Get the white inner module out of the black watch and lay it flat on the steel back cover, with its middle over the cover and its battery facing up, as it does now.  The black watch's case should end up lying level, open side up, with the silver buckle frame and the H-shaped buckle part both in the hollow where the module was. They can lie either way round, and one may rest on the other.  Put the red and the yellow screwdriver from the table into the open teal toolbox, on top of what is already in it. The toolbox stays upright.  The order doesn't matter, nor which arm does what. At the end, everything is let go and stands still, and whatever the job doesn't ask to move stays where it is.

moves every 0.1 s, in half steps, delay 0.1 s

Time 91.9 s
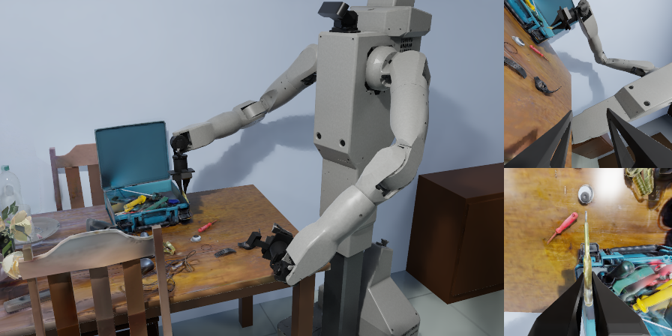C520 R426687691506599488407501463012e502624771 L515677590485488598546412496052e603614556 E477560

R454492567503498503490e485464529
R464492553e486466523
R464490555
R459488556501498502490
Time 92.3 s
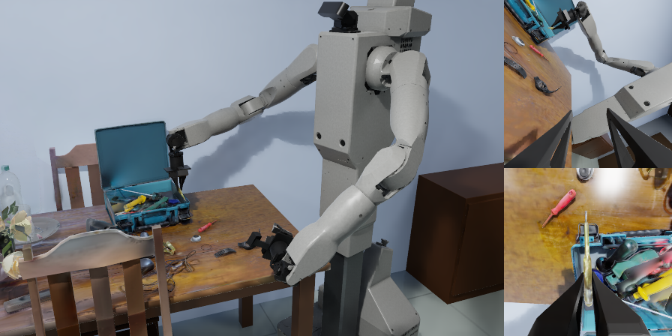C520 R420688702505599490408501462012e500620775 L515677590485488598546412496052e603614556 E477560

R457492564
R465492551
R465492549501500502490
R464492555501498502490
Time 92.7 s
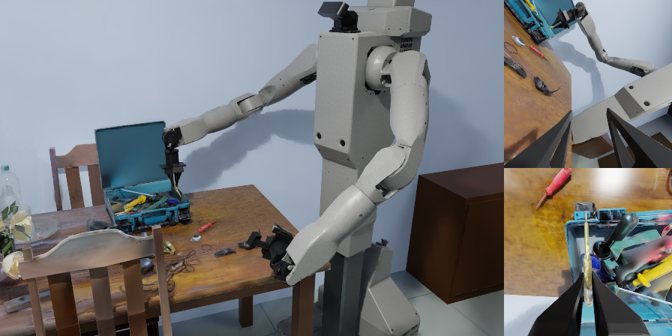C520 R414688711505599491408501460012e499617777 L515677590485488598546412496052e603614556 E477560

R456494567503498503490
R467492550
R466488547
R466488547500498502490
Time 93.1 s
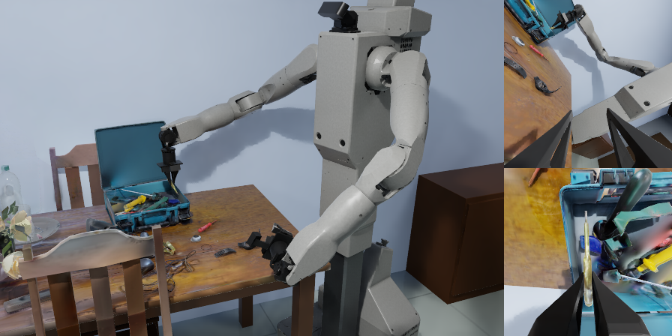C520 R409689721505600493409502459012e499615778 L515677590485488598546412496052e603614556 E477560

R463490550501498502490
R467490543
R472486530
R478486523
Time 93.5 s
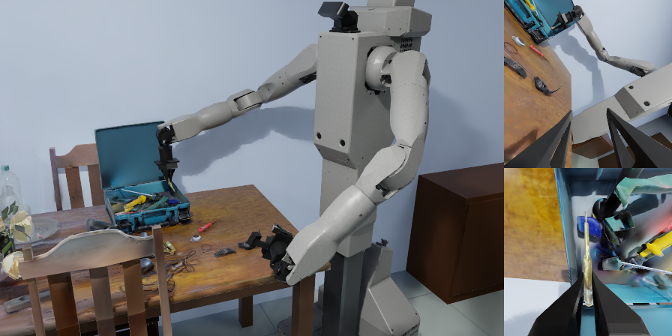C520 R404690730505600493409502458012e498614779 L515677590485488598546412496052e603614556 E477560

R481488520501498502490
R481488518
R480486514
R484488515
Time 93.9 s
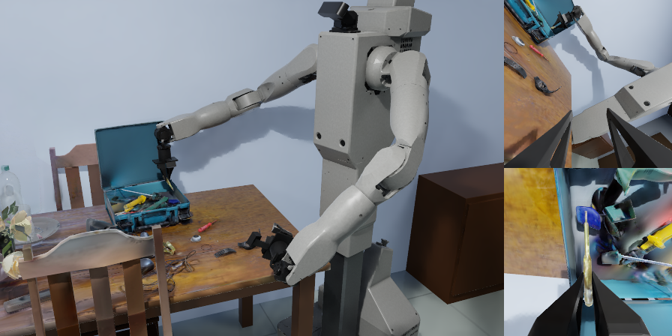C520 R402690733505600494409502458012e497613779 L515677590485488598546412496052e603614556 E477560

R484490515
R484490515
R485488509
R489486503
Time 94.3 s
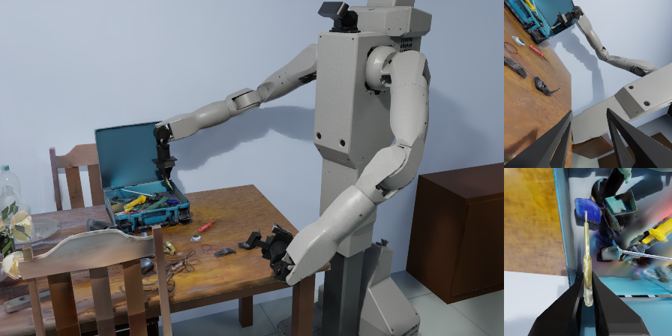C520 R401690735505600494409502458012e497613779 L515677590485488598546412496052e603614556 E477560

R492488500
R492488500
R492488500
R492488500
R494490500
R496492501
